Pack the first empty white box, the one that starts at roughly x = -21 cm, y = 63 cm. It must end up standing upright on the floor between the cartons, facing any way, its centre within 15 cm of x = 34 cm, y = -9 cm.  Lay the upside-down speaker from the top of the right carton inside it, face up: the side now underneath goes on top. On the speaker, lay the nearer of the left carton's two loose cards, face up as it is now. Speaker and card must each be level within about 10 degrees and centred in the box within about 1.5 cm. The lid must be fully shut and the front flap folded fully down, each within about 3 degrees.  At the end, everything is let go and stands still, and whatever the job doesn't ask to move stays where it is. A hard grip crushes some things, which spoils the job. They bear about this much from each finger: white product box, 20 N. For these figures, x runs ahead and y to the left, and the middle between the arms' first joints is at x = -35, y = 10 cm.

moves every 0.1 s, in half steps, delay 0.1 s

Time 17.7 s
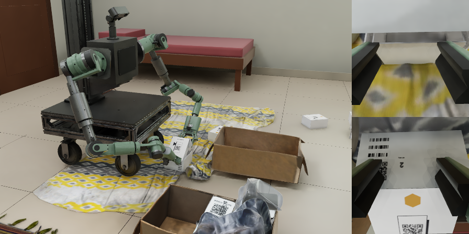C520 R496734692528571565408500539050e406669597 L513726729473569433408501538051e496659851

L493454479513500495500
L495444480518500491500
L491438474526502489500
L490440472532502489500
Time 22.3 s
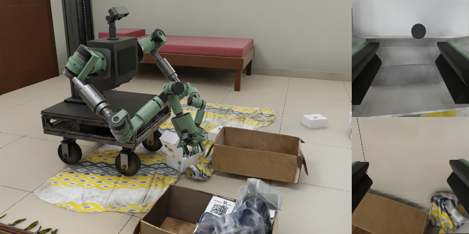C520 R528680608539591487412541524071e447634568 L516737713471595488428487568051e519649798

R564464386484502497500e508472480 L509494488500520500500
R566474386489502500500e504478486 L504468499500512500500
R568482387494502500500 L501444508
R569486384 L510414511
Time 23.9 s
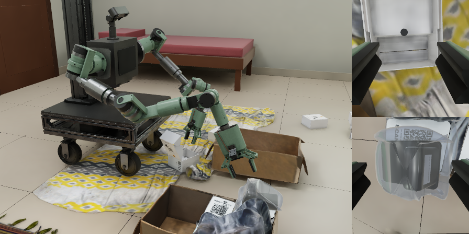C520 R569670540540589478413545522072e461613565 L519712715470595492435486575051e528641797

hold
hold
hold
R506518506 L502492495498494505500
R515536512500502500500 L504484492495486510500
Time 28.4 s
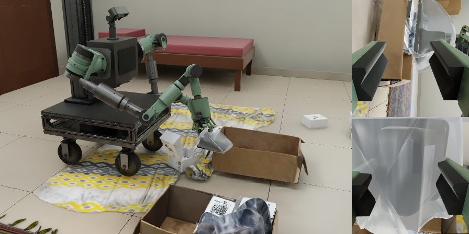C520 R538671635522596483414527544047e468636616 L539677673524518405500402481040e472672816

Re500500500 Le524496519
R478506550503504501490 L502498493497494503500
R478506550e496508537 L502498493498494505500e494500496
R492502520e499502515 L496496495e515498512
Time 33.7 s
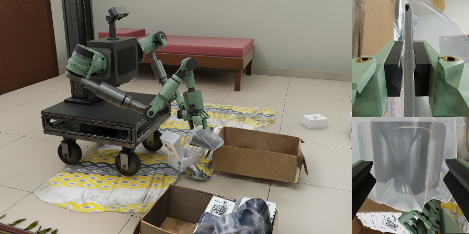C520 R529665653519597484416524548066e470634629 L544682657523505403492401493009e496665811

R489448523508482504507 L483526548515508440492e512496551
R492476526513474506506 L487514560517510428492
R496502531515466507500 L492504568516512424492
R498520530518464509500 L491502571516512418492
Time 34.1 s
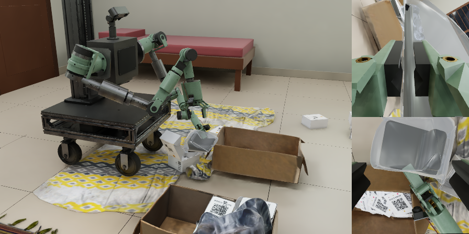C520 R527656660518598494408519535073e473629630 L540686668518506402445418485009e499664822

R500528530519464510500 L487506570516512418492
R499532528519464510500 L484510569514512419492
R499532528518464509500 L481508566514512419492
R499532528518464509500 L476512564514512419492
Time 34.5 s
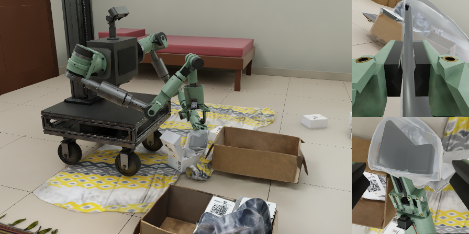C520 R527662666510599512401509509073e472631628 L537687682512507401406469486009e499662837

R499532528518464509500 L471516563512514419492
R499532528518464509500 L464522559510514420492
R499532528519462510500 L457526558509514418492
R497540533519462510500 L450534556508514421492
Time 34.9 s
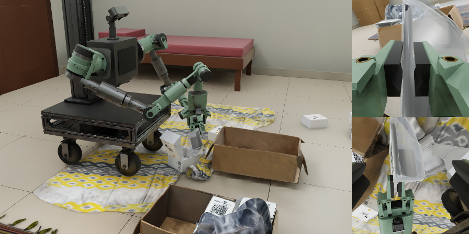C520 R526671673494596528403501477073e472632626 L529691697506510401408539498009e494660849

R496550537519462510500 L443542554506516421492e461498539
R491564539515470507500 L439548549505516424492e457500534
R487576541511478507500 L434552549506514426492
R484578540506488504500 L436552546505514430492
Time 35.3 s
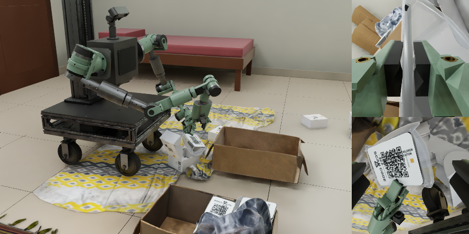C520 R526681680483592536410501457073e472631627 L518698706501512401442581509009e485661856

R483574536503496501500 L434552542503514435492
R485556524 L449542531502510453492
R490538514 L465528521502506470492e474500509
R494520506 L484514510500504483492
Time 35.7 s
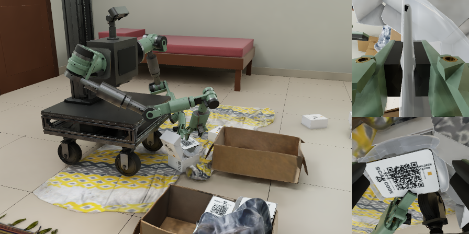C520 R523695686480591538411500453073e469635630 L505708715498514401484598515009e474662859

R499504503 L497504503
hold
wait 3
L491520503503502497492
L480540509505502496492
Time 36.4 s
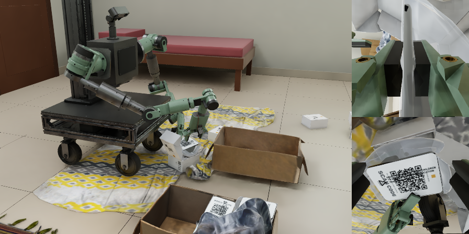C520 R523696687480591538412500453073e468636631 L504710715497515401485598515009e473662859

L487550507504502501492
L496556501506502504492
L501546497509500507492
L502532495510500509492
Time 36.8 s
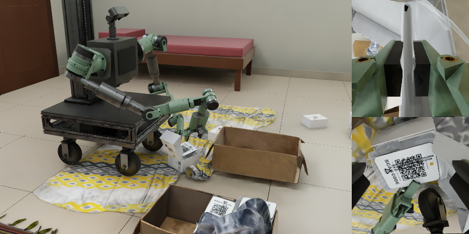C520 R523696687480591538412500453073e468636631 L503721716496520402483596521009e474663857

L502524495510500509492
L504520494509500507492
L503512497506500504492
hold
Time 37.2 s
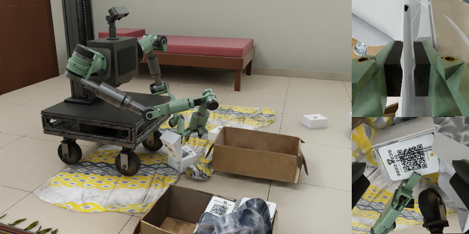C520 R523696687480591538412500453073e468636631 L503725715494525403477594526009e477663855

hold
hold
L502494499500500500514
L503490497500500500507
L504490499500500500511
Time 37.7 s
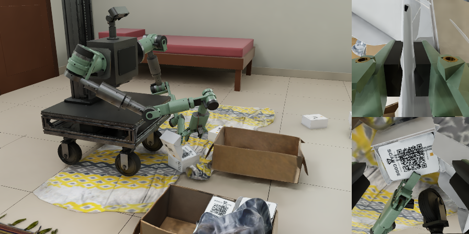C520 R523696687480591538412500453073e468636631 L503725715494526403477594526012e477663856

L502492499500500500505
L503490520
L504488541
L516468552
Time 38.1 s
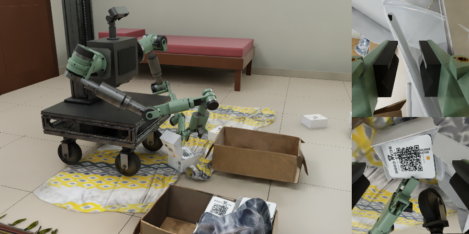C520 R523696687480591538412500453073e468636631 L504721718494525403478594526019e479660860

L529446551501498502500
L559428534507484519506
L584418515512470534506
L596428508515458548514
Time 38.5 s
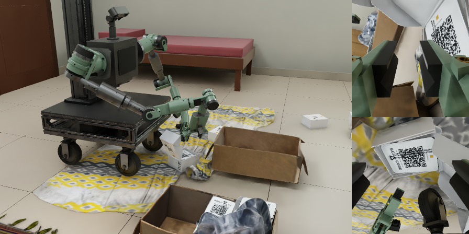C520 R523696687480591538412500453073e468636631 L516706725502528404462589526023e486652871

L605442508519446559511
L604452506519442559515
L599454505516442558510
L594460501513438555514e540512456
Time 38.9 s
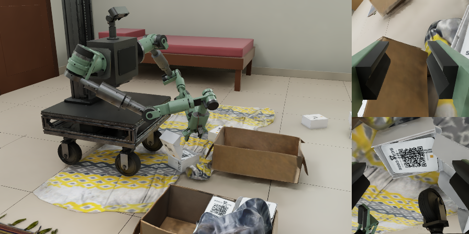C520 R523696687480591538412500453073e468636631 L538694726524547415418557508040e499645871

L589472500514436552509e517544428
L582486499512432551512
L579490495510432545508
L576496492510432541510
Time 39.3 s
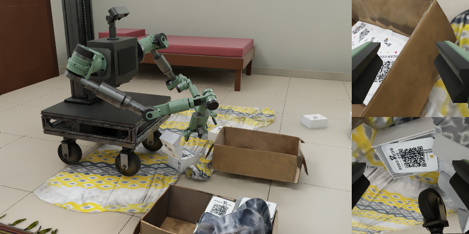C520 R523696687480591538412500453073e468636631 L554691727540564434408528472051e506651857

L569504492511430538507
L569504491511428538510e521524325
L568502489509430537507e525502326
L570518488508434535509
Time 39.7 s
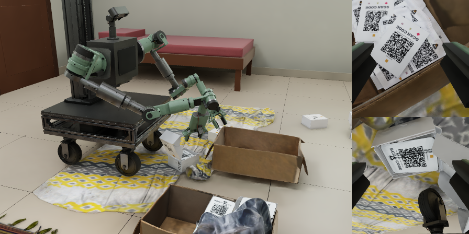C520 R523696687480591538412500453073e468636631 L572692726544584468436505424062e513656821

L571532484509438533506
L560564483506456523506
L552594484505476513500
L540606488502488506500
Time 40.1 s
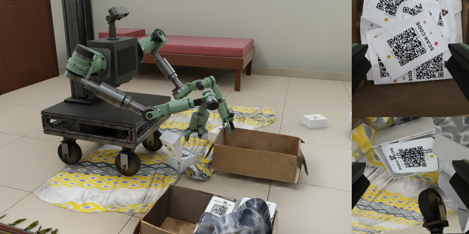C520 R523696687480591538412500453073e468636631 L586707724536593488465501406068e518651799

L533610491
L523584492
L515560495
L508530499
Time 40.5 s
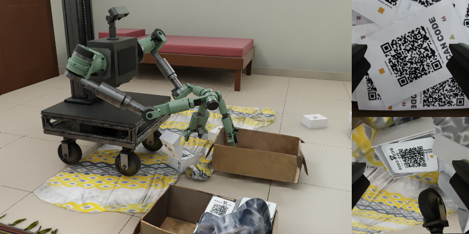C520 R523696687480591538412500453073e468636631 L591724723535593488467500405068e517651796

L501504497
hold
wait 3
R492508507503486497496 L501512497500488500496
R485516512506472494500 L502522495500476500500
